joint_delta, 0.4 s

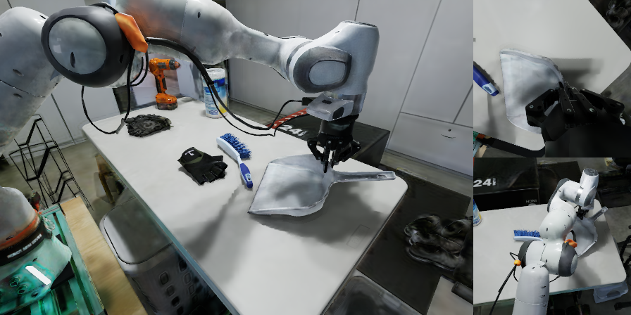R joints -20 50 -18 -60 15 109 108, 668 -385 65, 1 0 -100, 58 -82 0, 11. Camera 143 -598 437, 56 63 -54, 73 -68 -4

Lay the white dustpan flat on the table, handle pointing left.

R504459491562487392517489
